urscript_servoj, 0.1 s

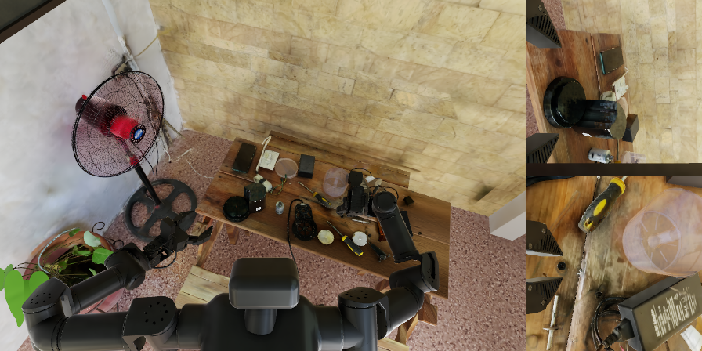R joints -35 -53 24 -87 -127 65 -73, 494 -367 60, 27 -5 -96, -17 -98 0, 26. L joints -79 95 -117 -126 63 -11 2, 428 227 135, 73 -55 -40, -60 -80 -1, 99. Camera -98 0 1244, 55 -1 -83, 0 -100 1
servoj([-0.6169, -0.9317, 0.4255, -1.5243, -2.2089, 1.1269, -1.2680]) # right
rq_move(194) # right
servoj([-1.3760, 1.6554, -2.0381, -2.1953, 1.0971, -0.1967, 0.0379]) # left
rq_move(22) # left

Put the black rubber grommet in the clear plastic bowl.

servoj([-0.6149, -0.9307, 0.4236, -1.5260, -2.2075, 1.1263, -1.2649]) # right
rq_move(195) # right
servoj([-1.3843, 1.6826, -2.0238, -2.1853, 1.1088, -0.1838, -0.0159]) # left
rq_move(23) # left
